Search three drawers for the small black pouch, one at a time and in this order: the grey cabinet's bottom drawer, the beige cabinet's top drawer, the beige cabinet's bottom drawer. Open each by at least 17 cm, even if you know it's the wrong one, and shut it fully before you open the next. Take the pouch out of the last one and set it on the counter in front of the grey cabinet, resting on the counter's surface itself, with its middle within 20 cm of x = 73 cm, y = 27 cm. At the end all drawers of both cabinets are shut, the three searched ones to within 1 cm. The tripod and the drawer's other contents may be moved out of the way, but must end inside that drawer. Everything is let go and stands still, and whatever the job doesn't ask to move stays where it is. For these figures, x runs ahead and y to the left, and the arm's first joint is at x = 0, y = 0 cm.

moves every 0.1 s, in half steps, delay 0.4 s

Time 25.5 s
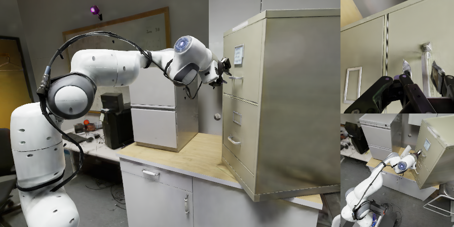C513 R571518469565540565550414504036e430517373

R504656450504490517500
R524680454504488519500
R534688457504486519500
R535686464505484519500
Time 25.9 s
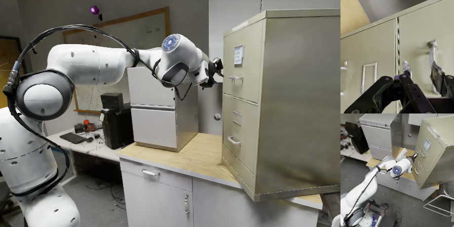C513 R560521462562542567554416503036e421515365

R538680468506484517500
R542670473506484517500
R545662477505486515500
R552634492505488510500
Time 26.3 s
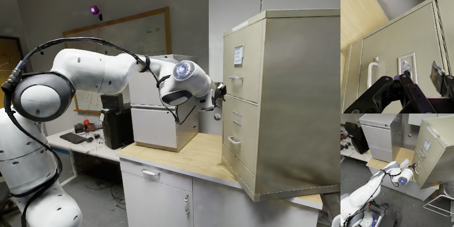C513 R561549457552548571565424503036e423515364

R557608507504492506500
R564572529503494499500
R570546546502496494500
R563518537504498491500
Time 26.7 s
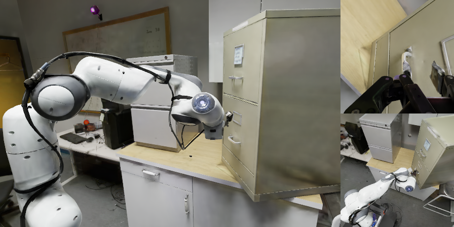C513 R563578454539552576575434506036e430517370

R552500522502498490500
R541488505502498490500
R534480494504498491500
R531476493504498491500
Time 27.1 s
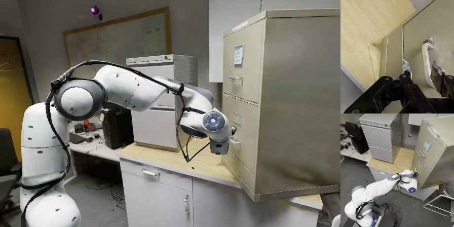C513 R567593458535553577578438508036e437521378

R530478490504498491500
R525484490503500493500
R517494496
R508502501
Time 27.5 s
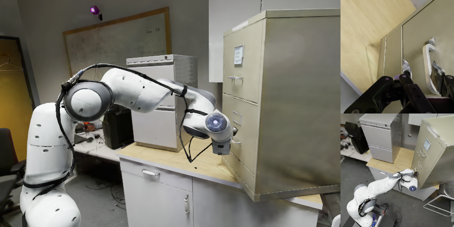C513 R569594461535553577577437508036e440523381

R500504504
R498504506
hold
hold
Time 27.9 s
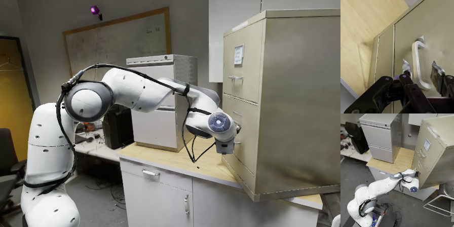C513 R573591459537550578575434507036e441523381

R500498496
R500498496
R500498496
hold
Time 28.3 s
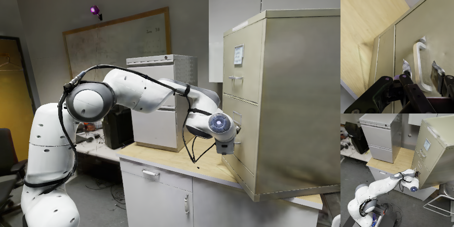C513 R573592460536551578575434508036e442523382

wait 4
R503504510
R507508522
R510516534
R517526545
R523532545
R527536542
R527530536496500499492
R523524528496502499492
